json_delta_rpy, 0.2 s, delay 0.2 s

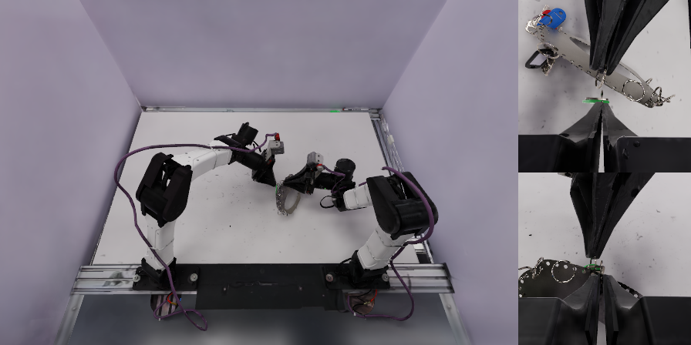R 300 -94 110, 19 98 -6, 98 -19 -5, 2. L 302 -46 106, -22 -84 -49, -91 -1 41, 3. Camera -110 11 854, 52 -1 -86, -1 -100 0

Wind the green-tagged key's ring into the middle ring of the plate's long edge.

{"right": {"grip": 0.00}, "left": {"position": {"x": 0.5, "y": 0.8, "z": -0.3}, "grip": 0.00}}
